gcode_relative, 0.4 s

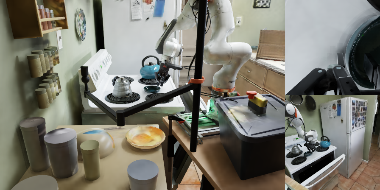R 524 168 44, -7 28 -96, -24 93 29, 33. Camera -999 714 559, 90 -24 -35, -26 -97 0

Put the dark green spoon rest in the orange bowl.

G91 G1 X-0.6 Y3.5 Z-11.0 A0.0 B0.0 C0.0 S32.8
